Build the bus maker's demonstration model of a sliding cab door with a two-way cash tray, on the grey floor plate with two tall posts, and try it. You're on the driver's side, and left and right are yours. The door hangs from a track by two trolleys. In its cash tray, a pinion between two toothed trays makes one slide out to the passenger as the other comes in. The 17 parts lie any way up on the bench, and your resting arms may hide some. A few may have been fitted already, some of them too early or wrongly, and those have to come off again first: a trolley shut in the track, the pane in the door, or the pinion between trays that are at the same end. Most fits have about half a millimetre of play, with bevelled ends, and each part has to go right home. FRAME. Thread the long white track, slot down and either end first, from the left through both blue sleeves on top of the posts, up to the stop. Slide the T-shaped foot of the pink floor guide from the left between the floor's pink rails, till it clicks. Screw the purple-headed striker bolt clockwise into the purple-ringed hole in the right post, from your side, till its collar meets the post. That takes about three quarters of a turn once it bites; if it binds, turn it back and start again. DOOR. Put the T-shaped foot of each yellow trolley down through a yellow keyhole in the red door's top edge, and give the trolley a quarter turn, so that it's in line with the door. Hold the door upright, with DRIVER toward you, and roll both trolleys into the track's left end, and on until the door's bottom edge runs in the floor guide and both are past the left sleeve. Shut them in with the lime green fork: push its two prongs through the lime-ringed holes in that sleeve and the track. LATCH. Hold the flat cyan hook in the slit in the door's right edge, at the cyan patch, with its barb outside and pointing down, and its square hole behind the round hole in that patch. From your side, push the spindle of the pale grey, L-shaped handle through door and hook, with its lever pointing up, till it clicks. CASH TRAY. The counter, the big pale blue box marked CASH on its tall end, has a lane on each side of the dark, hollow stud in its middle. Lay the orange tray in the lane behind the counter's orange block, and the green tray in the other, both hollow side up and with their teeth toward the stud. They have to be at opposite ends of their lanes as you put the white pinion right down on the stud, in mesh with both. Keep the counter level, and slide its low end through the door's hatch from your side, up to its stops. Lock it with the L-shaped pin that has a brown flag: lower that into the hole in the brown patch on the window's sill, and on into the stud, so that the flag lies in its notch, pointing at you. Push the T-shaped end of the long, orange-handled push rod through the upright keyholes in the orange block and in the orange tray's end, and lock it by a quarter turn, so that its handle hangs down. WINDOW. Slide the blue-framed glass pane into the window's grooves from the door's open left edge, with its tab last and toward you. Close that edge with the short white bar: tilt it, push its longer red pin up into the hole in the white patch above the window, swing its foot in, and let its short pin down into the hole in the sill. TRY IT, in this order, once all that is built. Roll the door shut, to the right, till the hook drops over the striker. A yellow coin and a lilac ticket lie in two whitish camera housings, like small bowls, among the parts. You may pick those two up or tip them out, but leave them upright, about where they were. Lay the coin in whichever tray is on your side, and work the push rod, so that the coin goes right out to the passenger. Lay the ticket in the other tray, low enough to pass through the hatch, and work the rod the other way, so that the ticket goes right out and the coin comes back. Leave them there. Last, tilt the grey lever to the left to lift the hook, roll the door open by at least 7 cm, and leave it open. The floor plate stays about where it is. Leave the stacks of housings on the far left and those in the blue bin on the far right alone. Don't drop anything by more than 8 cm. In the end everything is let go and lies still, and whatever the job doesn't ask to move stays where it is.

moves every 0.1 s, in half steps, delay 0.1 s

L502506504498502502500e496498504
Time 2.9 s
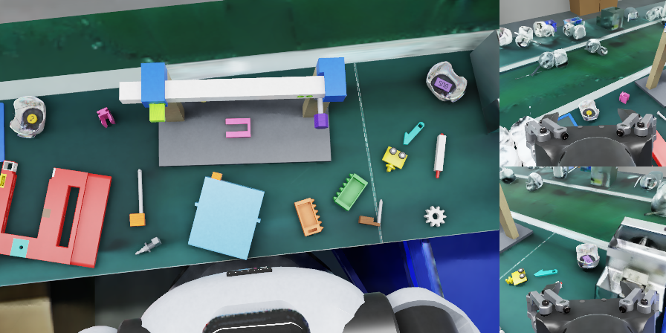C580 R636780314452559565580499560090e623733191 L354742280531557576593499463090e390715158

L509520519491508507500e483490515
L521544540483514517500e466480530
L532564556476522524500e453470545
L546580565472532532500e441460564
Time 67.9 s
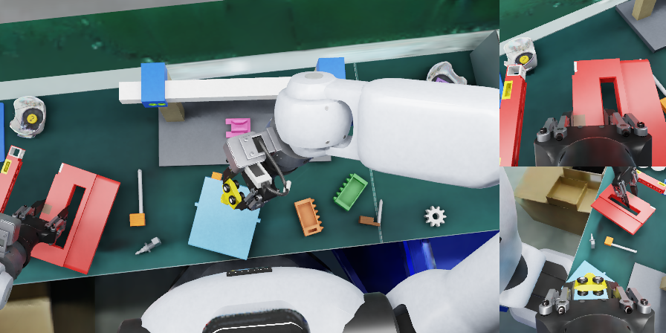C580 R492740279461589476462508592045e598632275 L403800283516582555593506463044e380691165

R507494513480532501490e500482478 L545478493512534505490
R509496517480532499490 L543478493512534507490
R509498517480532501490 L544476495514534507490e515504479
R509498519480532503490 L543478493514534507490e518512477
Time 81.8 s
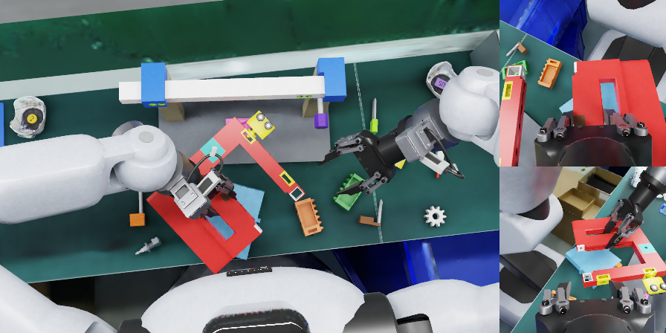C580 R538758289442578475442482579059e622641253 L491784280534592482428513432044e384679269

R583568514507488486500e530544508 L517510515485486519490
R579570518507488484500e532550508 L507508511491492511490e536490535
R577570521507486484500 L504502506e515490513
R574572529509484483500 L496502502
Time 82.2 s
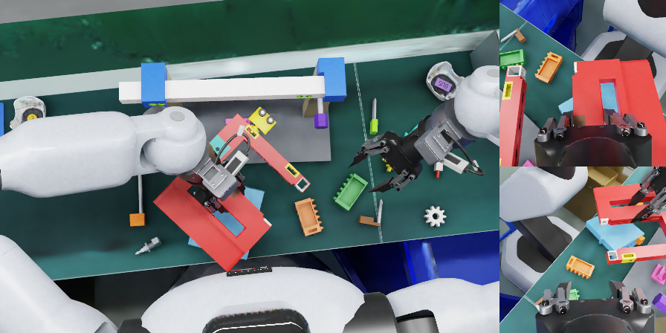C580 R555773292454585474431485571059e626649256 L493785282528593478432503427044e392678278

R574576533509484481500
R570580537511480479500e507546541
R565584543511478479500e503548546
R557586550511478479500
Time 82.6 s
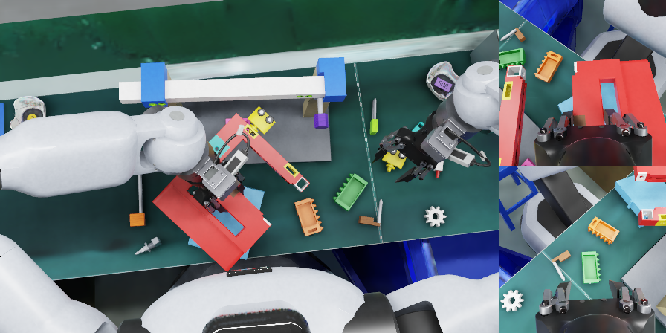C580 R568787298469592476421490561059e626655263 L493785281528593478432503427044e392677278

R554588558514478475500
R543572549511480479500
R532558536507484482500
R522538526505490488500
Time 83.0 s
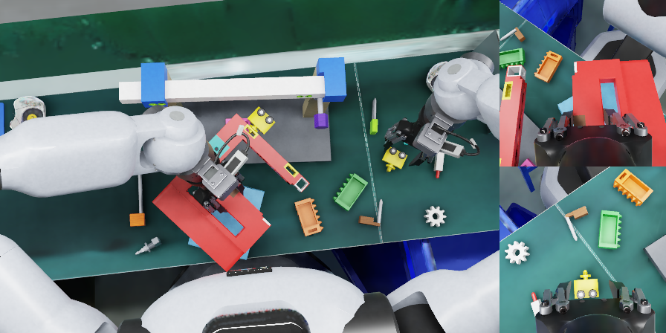C580 R579804309489598481412499547059e621660276 L493785281528593478432503427044e392677278

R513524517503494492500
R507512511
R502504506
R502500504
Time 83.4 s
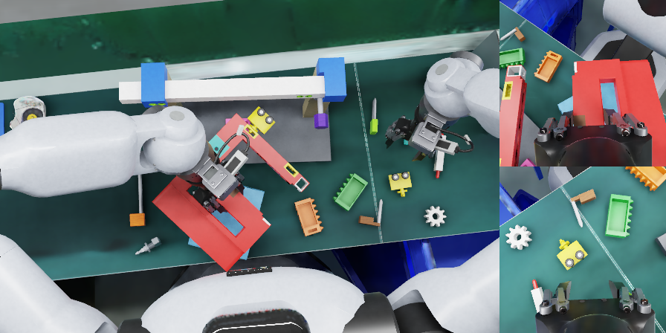C580 R581807310492598482410501544059e618662280 L493786281528593478432503427044e392677278

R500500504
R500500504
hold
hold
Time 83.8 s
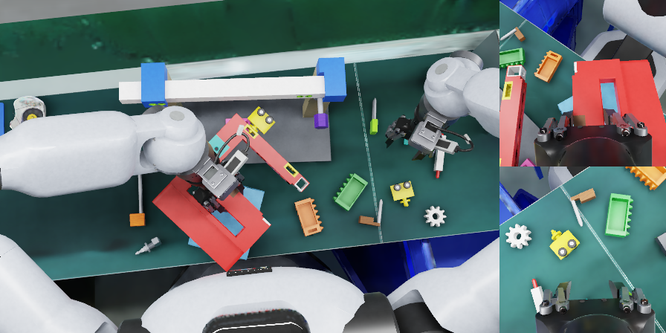C580 R581807311493598482410501544059e618662280 L493786281528593478432503427044e392677278

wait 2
R503500488500486502500
R504500474500470502500
R503500454500456500500
R502500444500448500500
R500500438498444502500
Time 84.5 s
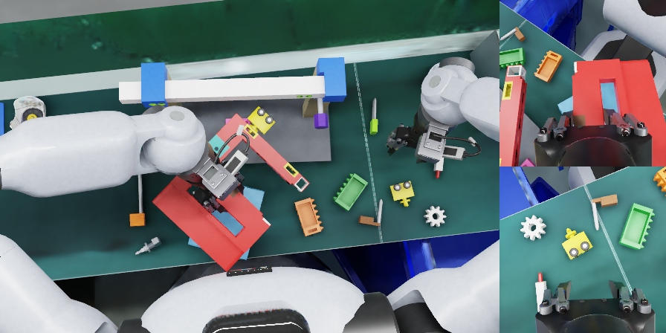C580 R583807306498598482402501520059e619661278 L493786281528593478432503427044e392677278

R502500438498444502500
R500498446498454502500
R497498454498464502500e488480501
R498500470498476502500e477472514
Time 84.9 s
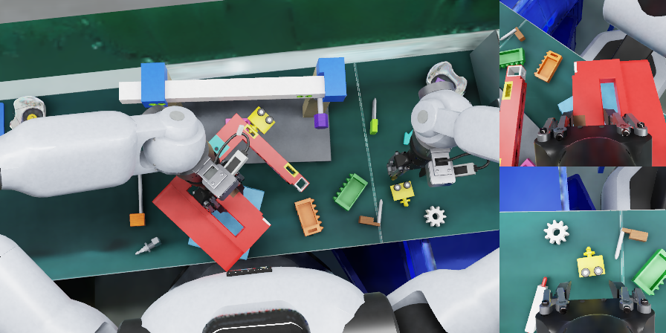C580 R583807297504598482401501484059e621661276 L493786281528593478432503427044e392677278

R504500478498484500500
R503500488498494500500
R499498490e492492505
R500500494e492492505
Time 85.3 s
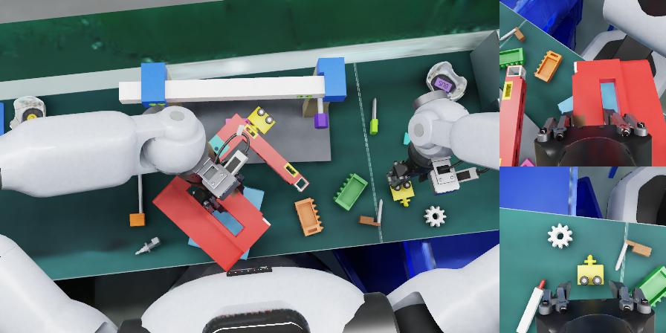C580 R583807293505598481403500475059e619658277 L493786281528593478432503427044e392677278

hold
R500500496
hold
hold
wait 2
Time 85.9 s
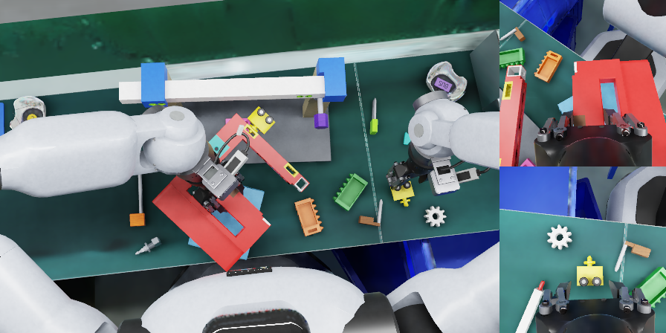C580 R584807293505598481403500475059e618657278 L493786281528593478432503427044e392677278

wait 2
R500516496
R500528494
R502530494e478508531
R502524498e474502530
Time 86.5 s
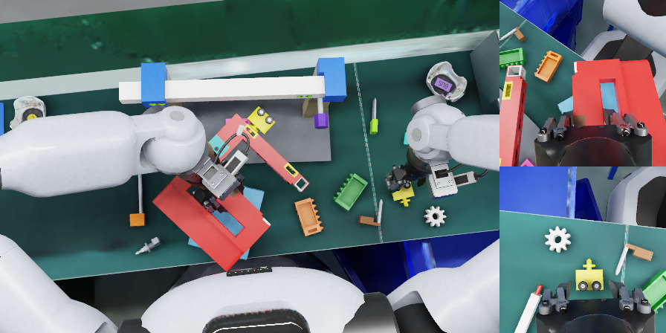C580 R583811292504598481403499475059e617659280 L493786281528593478432503427044e392677278

R506522496
R504518496
R502514500
R500512504e485502517
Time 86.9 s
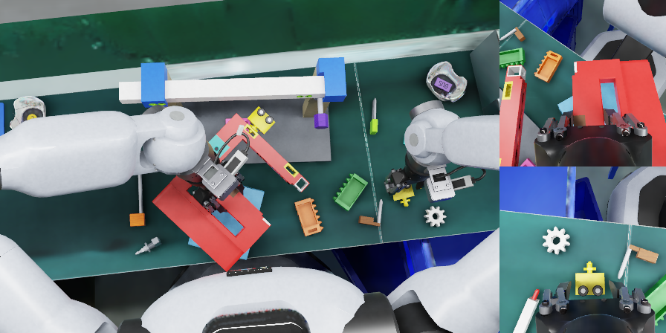C580 R584815291505598481403500475059e614660284 L493786281528593478432503427044e392677278

R500514502e481500519
R504512500
R504510498
R502508502
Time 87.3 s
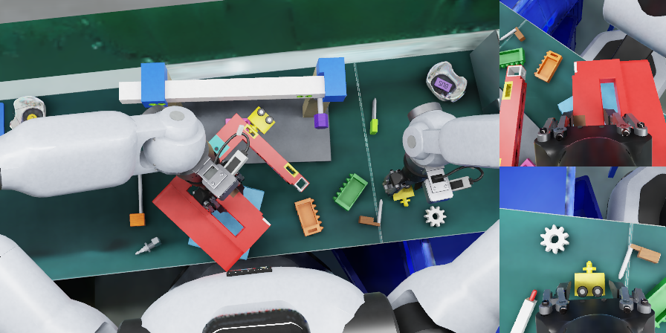C580 R584817290505598481403500475059e612660286 L493786281528593478432503427044e392677278

R502504502
R500502504
R500500504502498500460
R500500504502500500460
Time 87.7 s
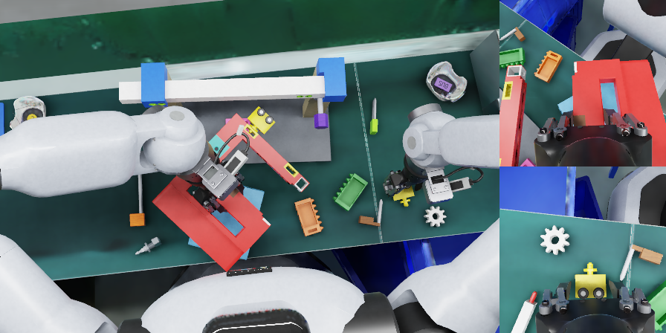C580 R584817291505598481403500474048e612661287 L493786281528593478432503427044e392677278

R498500502500500500460
R500500500500500500460e494498506
R500500502500500500460
R502500502500500498460
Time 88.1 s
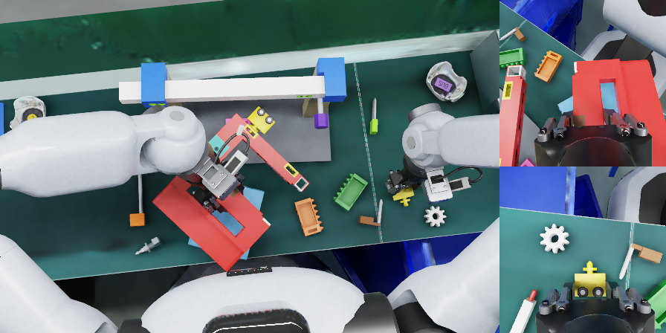C580 R584817291505598481403500474045e611660287 L493786281528593478432503427044e392677278

hold
hold
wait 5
R498486500
R498470500500500502490
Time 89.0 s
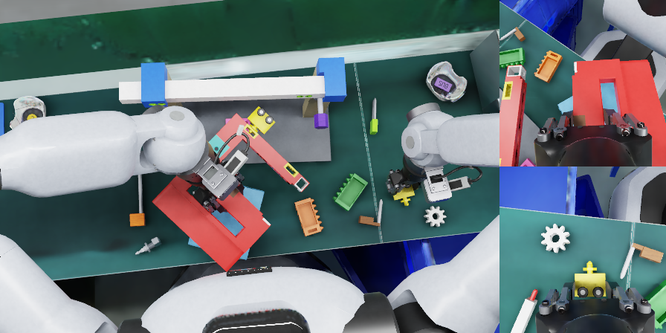C580 R584817291506598481403501475045e611660286 L493786281528593478432503427044e392677278

R486456501503504512490
R476450502505508520490
R461456507508512533490e545472425
R449464513511516543490e552490419
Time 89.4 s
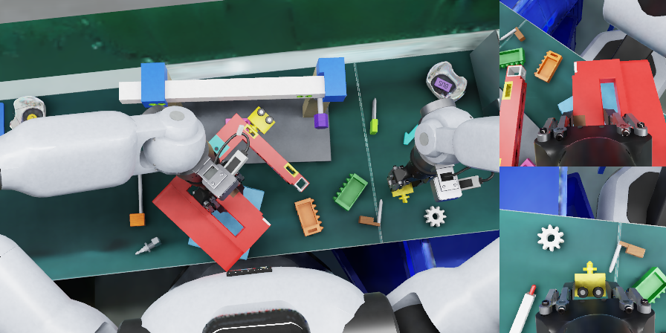C580 R578808293490598485403487479045e618655275 L493786281528593478432503427044e392677278

R449472513511520549490
R445476514511520549490
R449478518511520549490e549534433
R447476518511520549490e540538445
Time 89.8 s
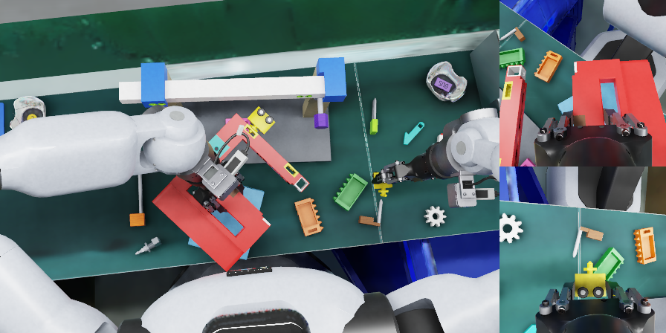C580 R566802296454589496412454489045e629659260 L493786281528593478432503427044e392677278

R451478519511520549490
R449478516511520549490
R451480517511520547490
R449480516511520547490
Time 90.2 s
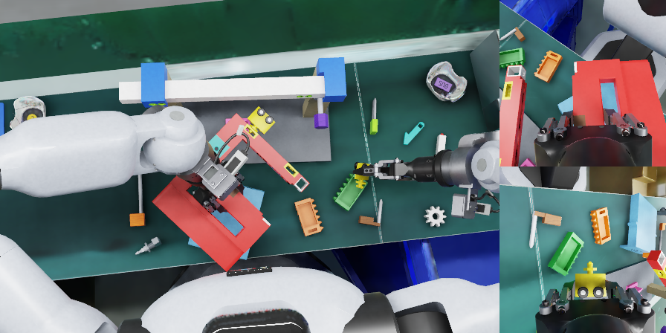C580 R556797299429570509429429495045e636668251 L493786281528593478432503427044e392677278

R455482515509518543490
R459484511507516539490
R461484513507514537490
R461482515507514537490
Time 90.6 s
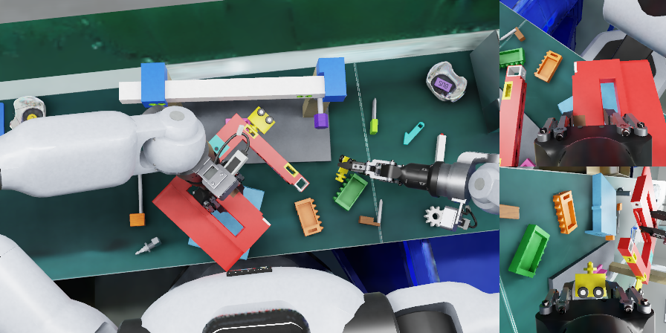C580 R545792302412542523456410496045e641689238 L493786281528593478432503427044e392677278

R459482517509516539490
R455478519511518541490
R450476521511518545490
R449476518511518547490
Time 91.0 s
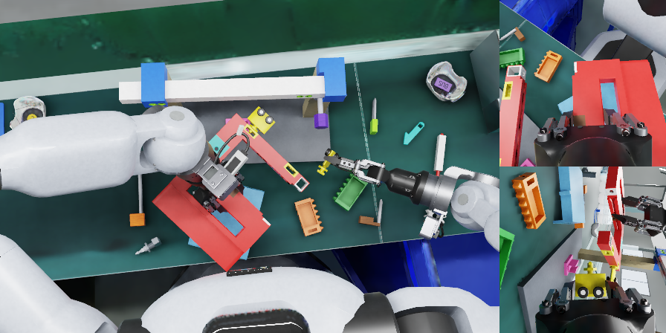C580 R535787305407512536484402493045e639713224 L493786281528593478432503427044e392677278

R457482517507516541490
R463486513506514532490e451598460
R475490510504508522490e464566473
R485494507503506514490
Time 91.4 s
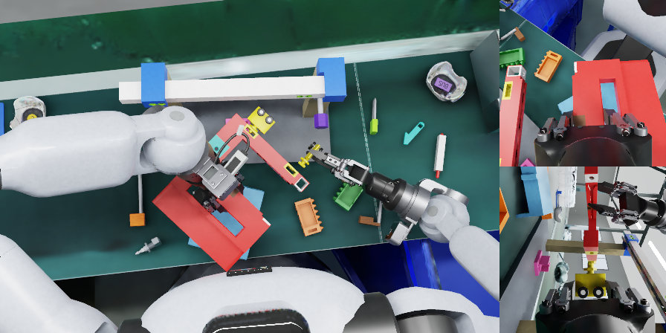C580 R528784308411488544508401489045e632732216 L493786281528593478432503427044e392677278

R496498506504502506490
R496500500
hold
hold
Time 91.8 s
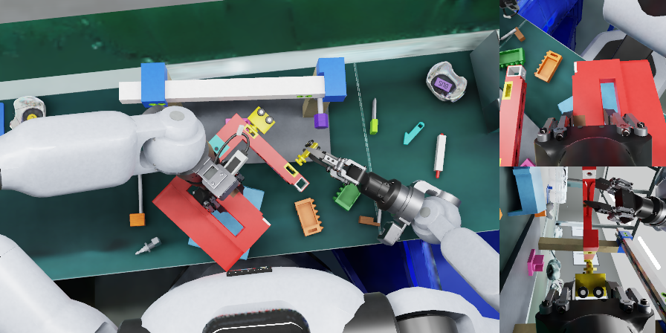C580 R528784309412485545510401487045e629736214 L493786281528593478432503427044e392677278

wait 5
R496500496498502500490
R494502494
R493500491
R492498493
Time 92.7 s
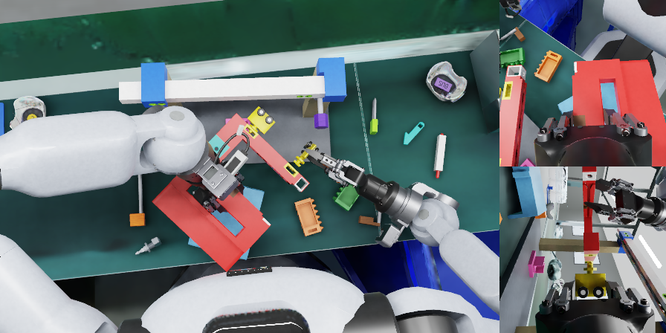C580 R527784308412486546510401488045e629736214 L493786281528593478432503427044e392677278

R493500491
R493500491
R493500491
R491498491
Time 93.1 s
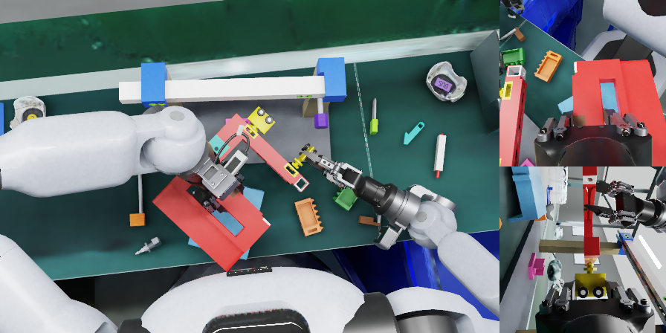C580 R525784307412486546510401488045e629736213 L493786281528593478432503427044e392677278

R491498489
R493500489
R493500491
R491500489
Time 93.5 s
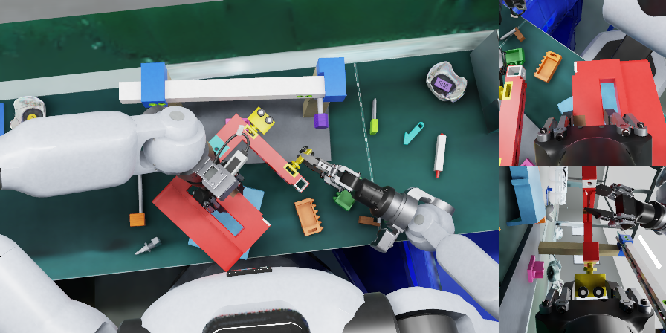C580 R524784305412485546510401488045e629736213 L493786281528593478432502427044e392677278

R491500489
R491500491
R494500494
R496500494
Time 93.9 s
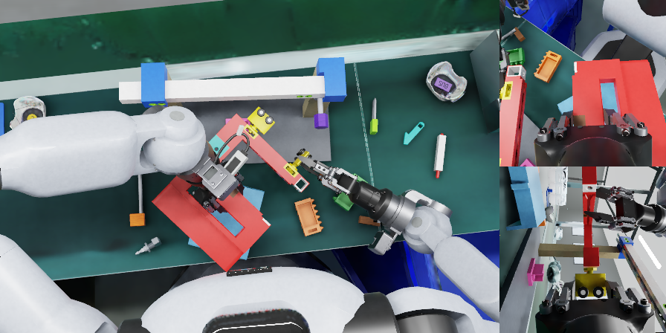C580 R523784304412486546510401488045e629736212 L493786281528593478432503427044e392677278

R496500494
R496500494
R496500494
R496500496
R496500496
R496500496
R496500496
R496500496
R496500498496498496490
R498500498492500493490
R500498500489500489490 L504498504
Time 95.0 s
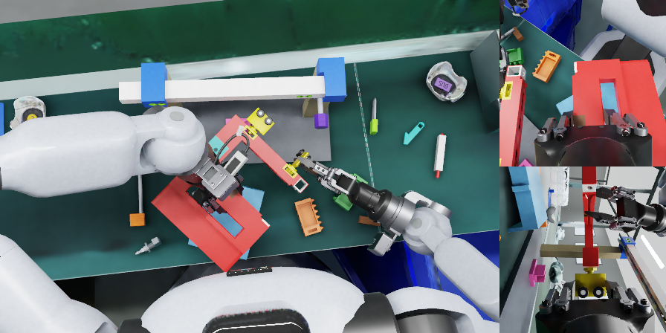C580 R523785304412489547507401490045e630734212 L492786281527594477432502427044e392677278

R500498500487500485490 L504498504
R500498500483500481490 L502498504
R500498498479500479490
R500500498478498474490
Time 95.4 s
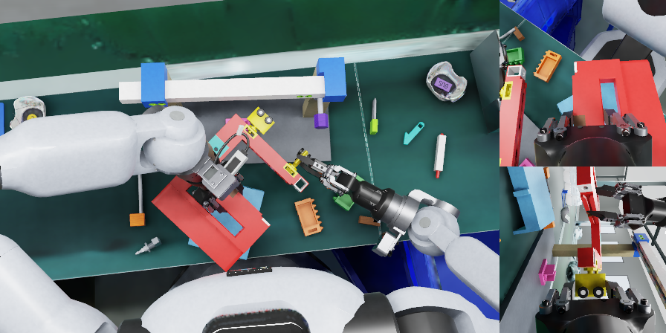C580 R523785304412506548495400503045e636723215 L493786281527594478432502427044e392677278

R500500498478498472490
R496500494476498472490
R495500492476500472490
R495500492476498472490
